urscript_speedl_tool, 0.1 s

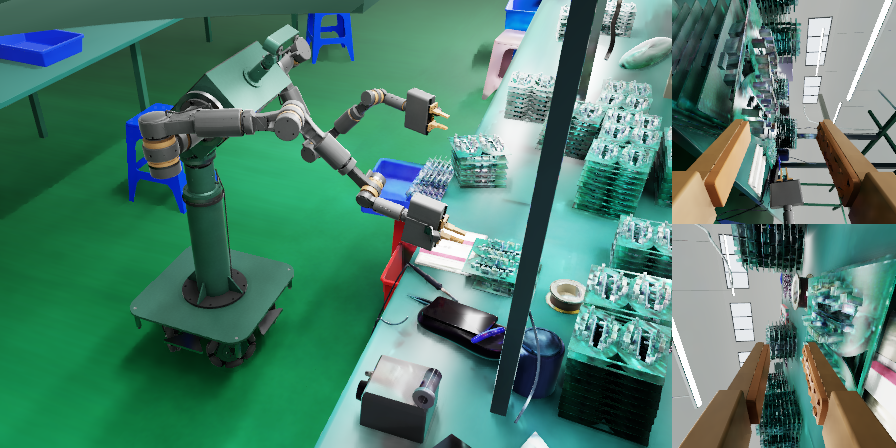R 327 988 1436, 89 14 -43, -13 99 6, 18. L 368 946 2062, 75 6 -66, 1 -100 -8, 37. Base. Camera 1099, 0 55 83, 100 0 0

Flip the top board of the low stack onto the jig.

speedl(in_tool([-0.001, 0.017, -0.008, -0.07, 0.01, 0.03]), a=5) # right
rq_move(145) # right
speedl(in_tool([0.000, 0.000, 0.000, 0.00, 0.00, 0.00]), a=5) # left
rq_move(125) # left
set_base([0.000, 0.000, 0.00])
